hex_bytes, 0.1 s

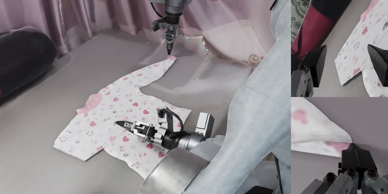R 94 685 1132, -5 100 2, 32 -1 95, 0. L -62 634 655, -83 17 53, 43 80 41, 55. Camera 719, 0 63 78, 100 0 0

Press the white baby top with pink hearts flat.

7BA7F47E1800800800FFF8008008008008008006F5
